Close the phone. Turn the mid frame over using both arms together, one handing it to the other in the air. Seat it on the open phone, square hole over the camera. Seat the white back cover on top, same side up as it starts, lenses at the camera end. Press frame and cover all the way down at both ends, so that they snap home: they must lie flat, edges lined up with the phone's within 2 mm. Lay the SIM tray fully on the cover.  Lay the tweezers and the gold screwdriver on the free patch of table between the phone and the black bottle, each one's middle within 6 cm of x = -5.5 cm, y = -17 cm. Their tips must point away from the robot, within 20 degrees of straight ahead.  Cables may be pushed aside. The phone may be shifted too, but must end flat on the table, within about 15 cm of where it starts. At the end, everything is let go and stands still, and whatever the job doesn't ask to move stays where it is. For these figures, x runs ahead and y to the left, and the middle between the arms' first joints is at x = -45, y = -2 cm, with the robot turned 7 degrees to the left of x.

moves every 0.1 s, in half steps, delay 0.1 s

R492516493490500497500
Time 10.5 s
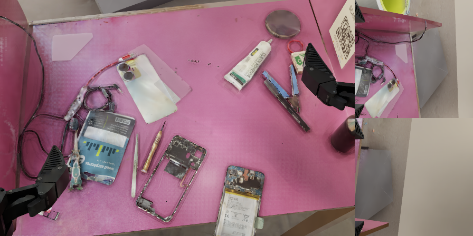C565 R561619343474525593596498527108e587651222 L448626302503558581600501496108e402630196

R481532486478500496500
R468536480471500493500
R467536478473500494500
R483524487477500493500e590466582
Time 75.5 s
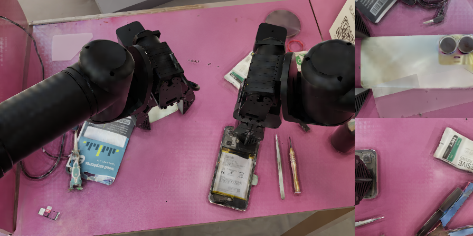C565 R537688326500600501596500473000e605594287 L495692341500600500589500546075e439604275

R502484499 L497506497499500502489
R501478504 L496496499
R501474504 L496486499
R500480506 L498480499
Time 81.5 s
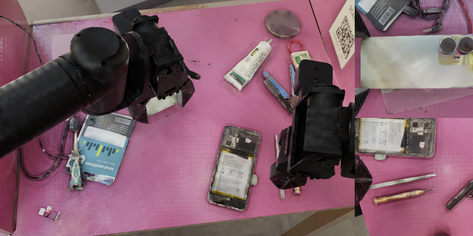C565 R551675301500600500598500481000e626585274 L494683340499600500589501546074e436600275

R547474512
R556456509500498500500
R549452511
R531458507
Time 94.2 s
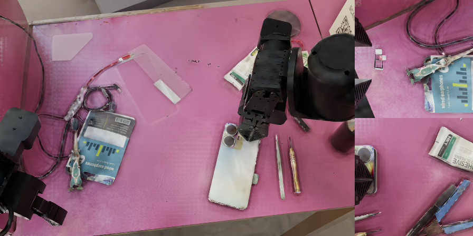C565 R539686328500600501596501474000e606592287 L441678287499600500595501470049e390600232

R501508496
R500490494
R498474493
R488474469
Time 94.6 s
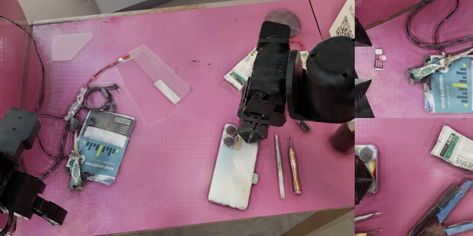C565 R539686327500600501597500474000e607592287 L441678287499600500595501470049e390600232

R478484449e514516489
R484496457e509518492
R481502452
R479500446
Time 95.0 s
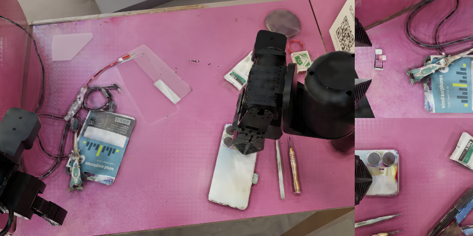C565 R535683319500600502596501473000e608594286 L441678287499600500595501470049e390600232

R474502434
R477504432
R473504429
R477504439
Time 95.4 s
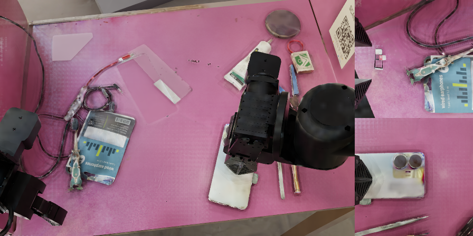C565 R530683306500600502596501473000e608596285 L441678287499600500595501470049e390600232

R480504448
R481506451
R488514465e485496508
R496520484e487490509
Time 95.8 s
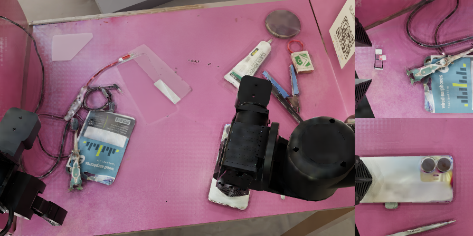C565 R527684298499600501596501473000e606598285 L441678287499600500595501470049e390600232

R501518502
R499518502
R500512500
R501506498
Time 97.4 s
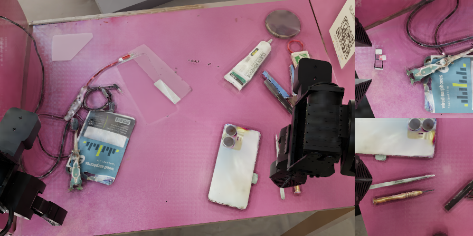C565 R551675301500600500598500481000e626585274 L441678287499600500595501470049e390600232

R547474510
R555456506500498500500
R549450511
R531456507
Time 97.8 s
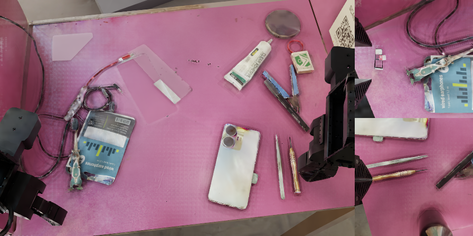C565 R562669302500600500598500483000e633582267 L441678287499600500595501470049e390600232

R513476504
R505490504
hold
hold
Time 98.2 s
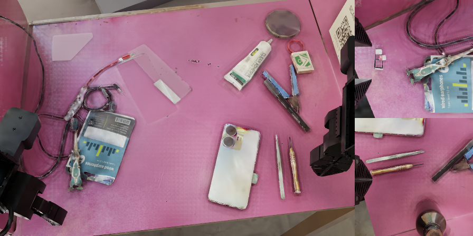C565 R564665303500600500598500483000e635580264 L441678287499600500595501470049e390600232

L500508508501504498500
L497518516501506498500
L497514516
L498516512500502500500
L498522512500504500500
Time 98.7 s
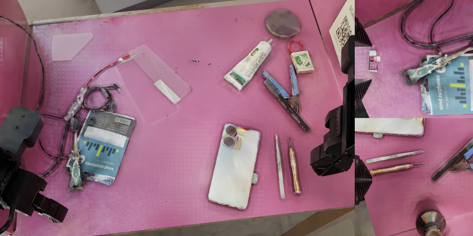C565 R564665303500600500598500482000e636580264 L441681289500600500594500467049e391602233

L500516506
L501514504
L499520504e501494504
L499526502e501494504
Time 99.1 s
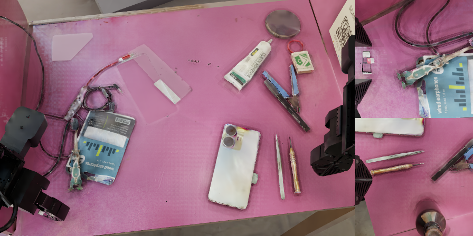C565 R564665303500600500598500482000e636580264 L441685291500600500594500465049e392603235

L498522501
L499514502
L502510501
L499506502
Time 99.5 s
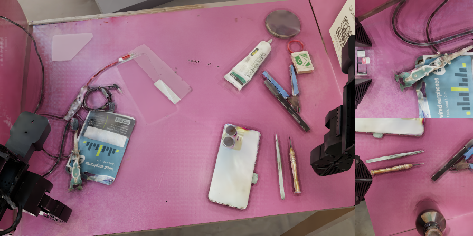C565 R564665303500600500598500482000e636580264 L441689291500600500594500465049e392603235

L499504502
L499504502
L501504502e497488503
L501502502500500500475e497488503
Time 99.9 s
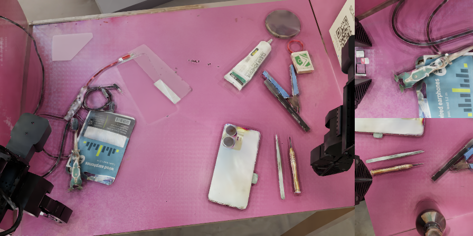C565 R564665303500600500598500482000e636580264 L441690291500600500594500465049e392603235

L498500501500500500475
L498500499500500500480
L501502496500500500488
L501502496500500500488
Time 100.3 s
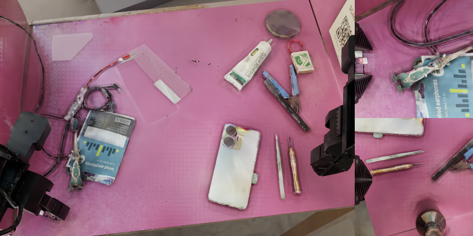C565 R564665303500600500598500482000e636580264 L441690291500600500594500465037e392602236

L499502498500500500488
hold
hold
hold
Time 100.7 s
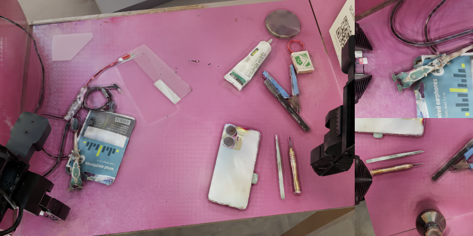C565 R564665303500600500598500482000e636580264 L441690291500600500594500465037e392601235

hold
L499492498
L499480498
L499470502
L498468506
L499470504
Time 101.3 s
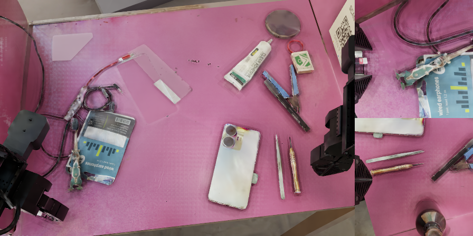C565 R564665303500600500598500482000e636580264 L441686291500600500594500465037e391600235

L499470504
L499468504
L499468504
L497470503e495474503
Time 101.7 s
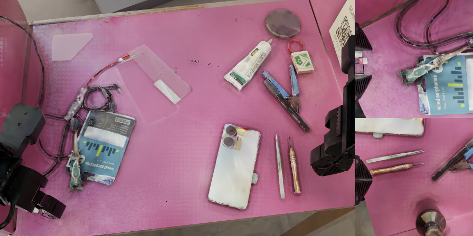C565 R564665303500600500598500482000e636580264 L441680291500600500594500465037e391598235

L499470504e495474503
L499478504
L499490504
hold
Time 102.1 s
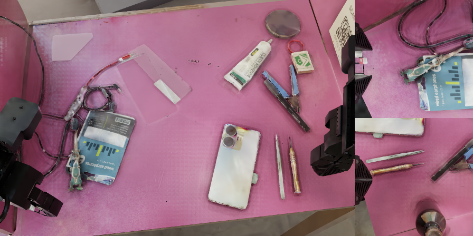C565 R564665303500600500598500482000e636580264 L441677291500600500594500465037e390595236

L499496502
L499496502
L499498502
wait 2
L508500507e504502507
L534502519501500496490e513506525
L573506535500498492490e527512548
L605508546498498491490e542518569
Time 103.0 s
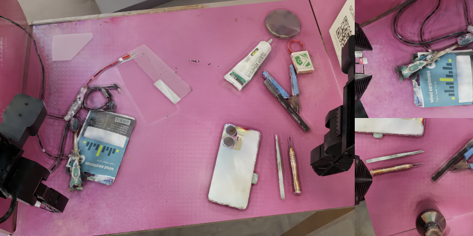C565 R564665303500600500598500482000e636580264 L446677293502600501594499466037e392596239

L629510551498498491490e558518584
L647510553498496491490e571516590
L657510547497496495490e587512593
L666508540497496497490e601508593
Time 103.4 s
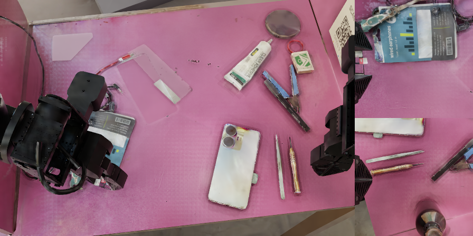C565 R564665303500600500598500482000e636580264 L473678304508600500595492468037e404599255

L665508529498496501490e610502585
L654506517498496506490e615496575
L643506505498498508490e617492562
L625506500500498508490e612488551
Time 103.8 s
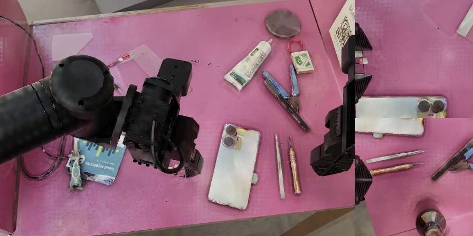C565 R564665303500600500598500482000e636580264 L506679309507600498596492472037e426599271

L606506496501496511490e602486537
L583504494503496511490e586488526
L561504493504498507490e564490515
L535504496e538494507
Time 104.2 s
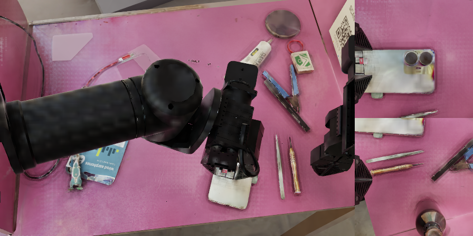C565 R564665303500600500598500482000e636580264 L527680308501600499597499474037e444597278

L513502500e516498503
hold
hold
hold
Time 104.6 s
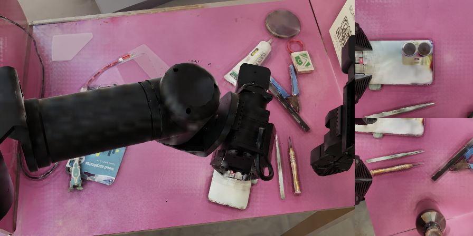C565 R564665303500600500598500482000e636580264 L529680307500600500597500474037e448596279

hold
L501512498499500502490
L501522498
L501530498
L499530498498498501490
L499524498
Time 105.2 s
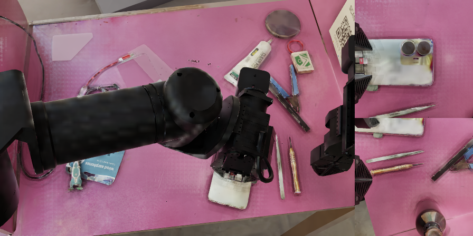C565 R564665303500600500598500482000e636580264 L529684308500600500597500475037e449598279

L499516498
L500508500
hold
L501502498500502500514
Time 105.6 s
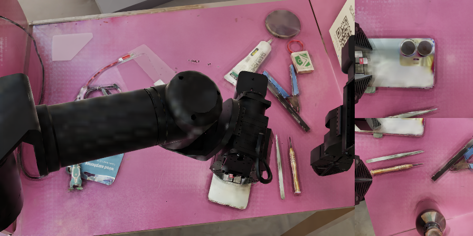C565 R564665303500600500598500482000e636580264 L529686307499600499597501475037e450599279

L501502498500502500514
L500502500500500500512
L500502500500500500505
hold
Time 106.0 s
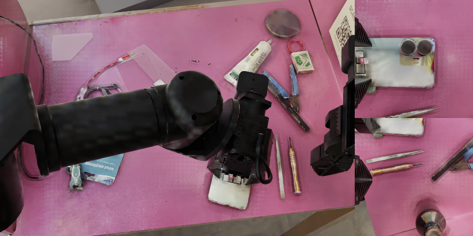C565 R564665303500600500598500482000e636580264 L529686307499600499597501475049e450599279

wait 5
L500490500
L500480500
L501472498
L499470498
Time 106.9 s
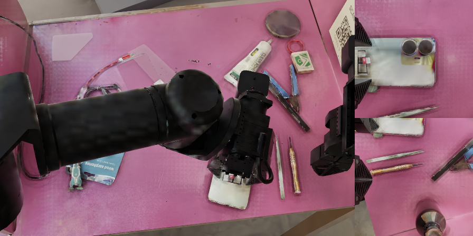C565 R564665303500600500598500482000e636580264 L529685307499600499597501474049e450598279

L497472495
L498472493
L497474491
L497474489
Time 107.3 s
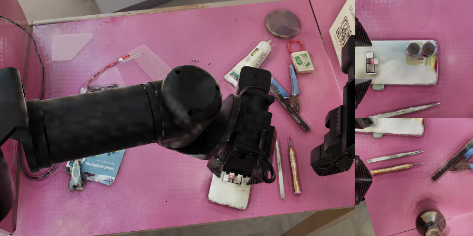C565 R564665303500600500598500482000e636580264 L529680306499600499597501475049e448596279

L497476489e489476503
L498476487e489474503
L493476488
L493476488
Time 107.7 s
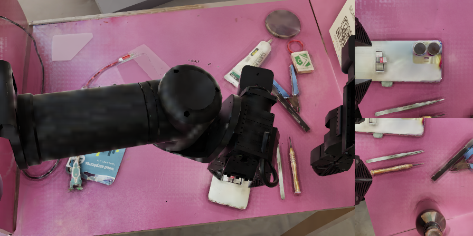C565 R564665303500600500598500482000e636580264 L529675303499600499597500475049e446593280

L495476488
L497474489
L496476486
L496474486e491474502
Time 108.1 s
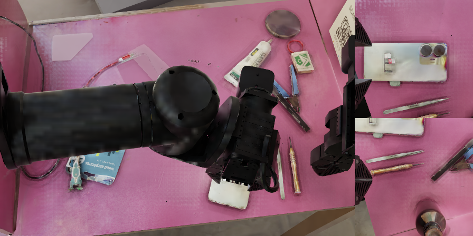C565 R564665303500600500598500482000e636580264 L528671300499600499597501475049e444591279

L496476486e491470502
L495476490
L495486494
L498494499
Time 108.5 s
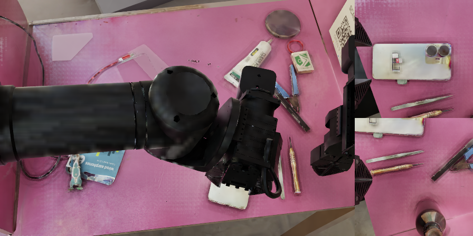C565 R564665303500600500598500482000e636580264 L527667298499600499597501474049e442587280

hold
hold
hold
hold
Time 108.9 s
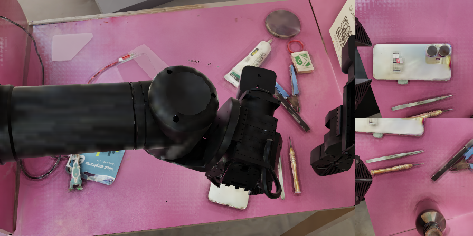C565 R564665303500600500598500482000e636580264 L527667298499600499597501474049e442587280

hold
hold
hold
hold
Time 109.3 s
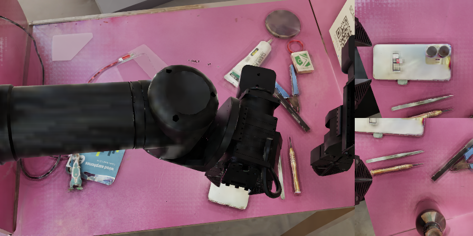C565 R564665303500600500598500482000e636580264 L527667298499600499597501475049e442586280

hold
hold
hold
hold
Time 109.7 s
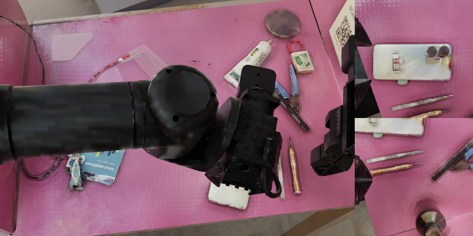C565 R564665303500600500598500482000e636580264 L527667298499600499597501475049e442586280

done
